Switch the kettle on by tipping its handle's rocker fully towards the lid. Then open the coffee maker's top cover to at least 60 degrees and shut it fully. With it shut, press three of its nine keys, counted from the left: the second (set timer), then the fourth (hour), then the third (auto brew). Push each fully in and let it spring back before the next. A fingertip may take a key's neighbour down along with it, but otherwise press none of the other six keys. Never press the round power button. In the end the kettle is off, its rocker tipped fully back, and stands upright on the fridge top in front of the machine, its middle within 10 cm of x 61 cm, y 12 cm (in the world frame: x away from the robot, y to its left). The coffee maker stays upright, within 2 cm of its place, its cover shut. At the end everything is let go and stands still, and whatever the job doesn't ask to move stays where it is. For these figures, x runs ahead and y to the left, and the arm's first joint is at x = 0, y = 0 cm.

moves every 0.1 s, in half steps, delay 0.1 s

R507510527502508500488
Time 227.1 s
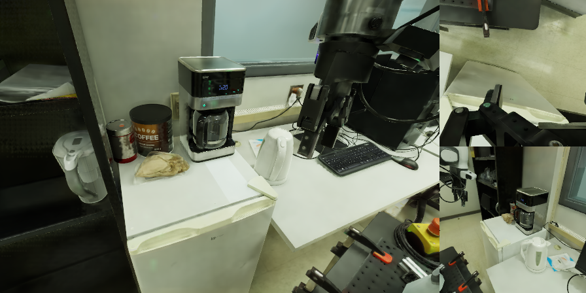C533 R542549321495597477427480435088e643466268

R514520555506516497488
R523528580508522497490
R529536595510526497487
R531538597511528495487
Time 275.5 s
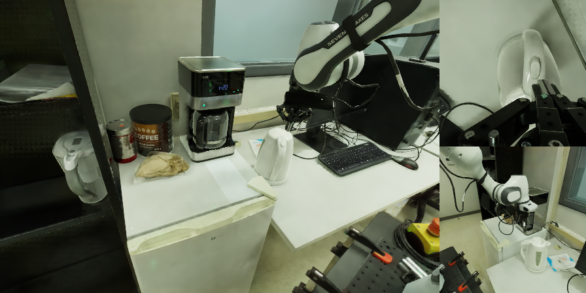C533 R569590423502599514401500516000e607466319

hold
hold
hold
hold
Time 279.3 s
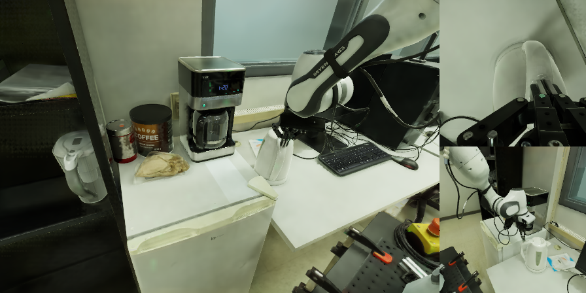C533 R568607422502599515401499515008e601471327

R512478535502500498540
R515494531500502496540
R517510524500502496538
R512528519498502496529
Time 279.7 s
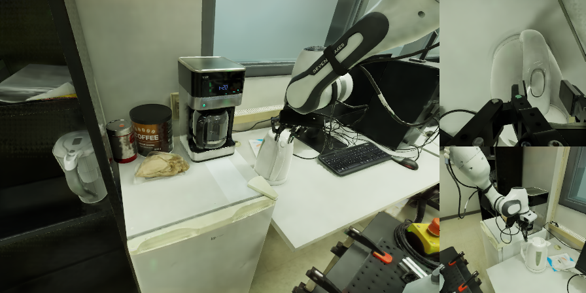C533 R569605426501599517401498515047e601472328

R508538517498500496519
R504540520500500498510
R502536522
R502528520
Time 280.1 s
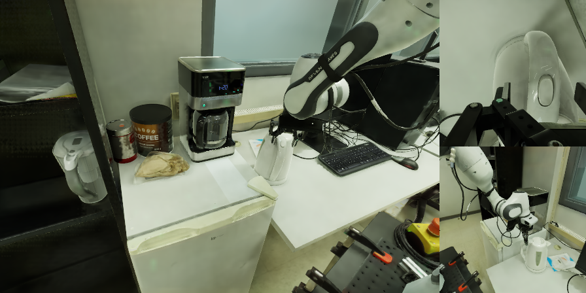C533 R570611426502599516401500516071e599474331

R502522518
R500516518
R500512516
R500508516
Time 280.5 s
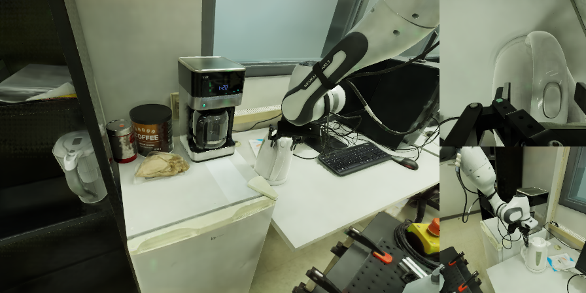C533 R570616427503599516401500516071e597477334

R500510514
R500510514
R499506512
R499502512
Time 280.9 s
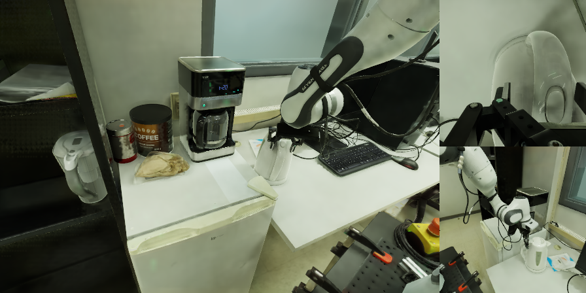C533 R570618428503599516401500516071e596478335

R497496512
R497494512
R499492510
R499492510
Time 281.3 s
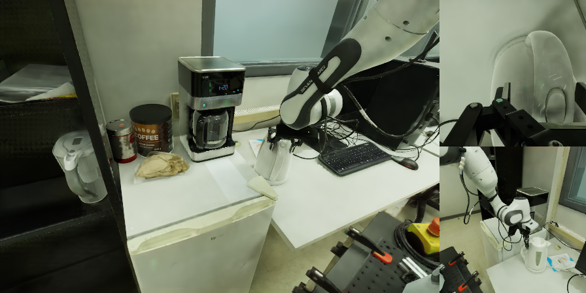C533 R570619428503599517401500516071e596478336

R501494508
R500496504
hold
hold
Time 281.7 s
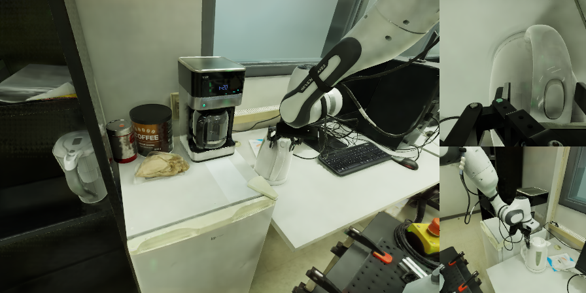C533 R570618430502598517401500516071e596478336

R500502496
R502500496
hold
hold
hold
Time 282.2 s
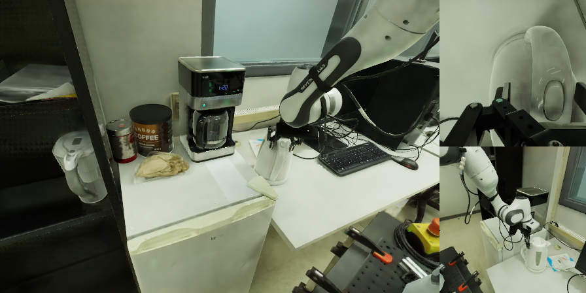C533 R570618430503599517401500516071e596479336

hold
R500500500500500500460
R500500500500500500460
R500500500500500500460
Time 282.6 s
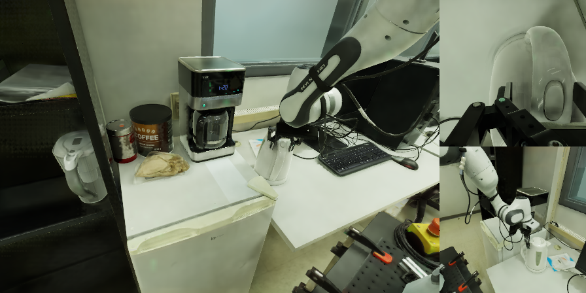C533 R570618430503599516401500516062e596479336

R500500500500500500460
R502500500500500500460
R504500502500500500464
R504498502502500500468
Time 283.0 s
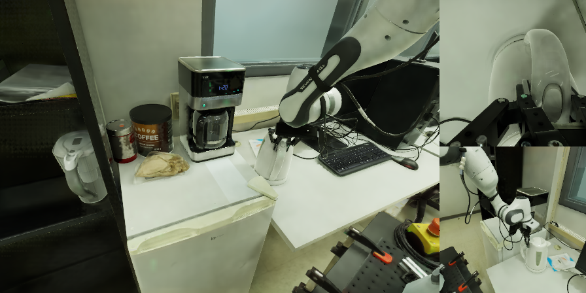C533 R570618429503599516401500515033e596479336

R504498502502500500468
R504498502502500500468
R504498502
R504498502
R504498502
R502498502
R502498502
R502498502
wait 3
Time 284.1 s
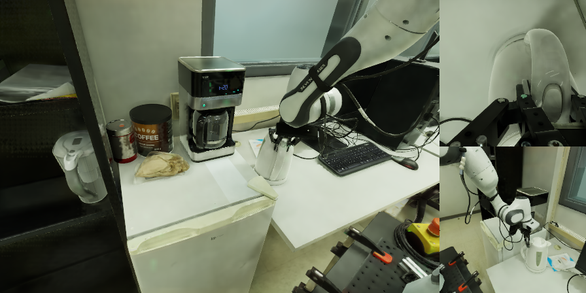C533 R570618429503599516401500515033e596479336

hold
R500486500
R500474500
R500450498504500500490
R500428498506500499490
R498396480
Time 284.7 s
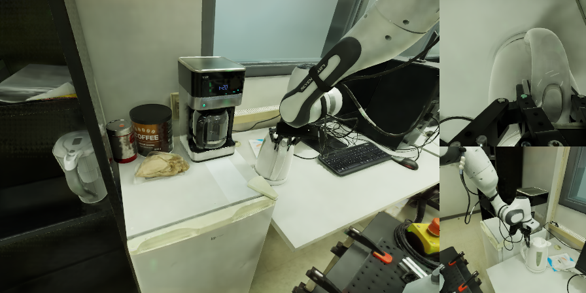C533 R571618430503599517401501515033e596478335

R494366462
R492346443
R488368447
R489368441
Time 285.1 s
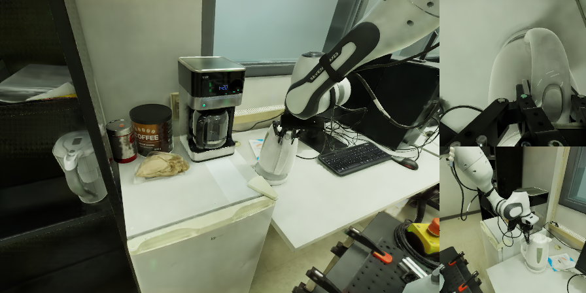C533 R572607427505598519401502514033e600473328

R491370439
R493364434
R478366430
R466370427
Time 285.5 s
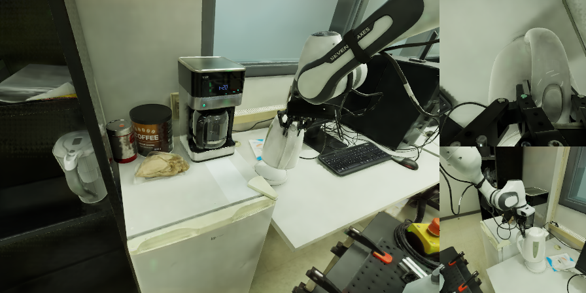C533 R572593420504598518401502514033e607466318

R446392425504504504490
R430414427
R429434437
R423450442
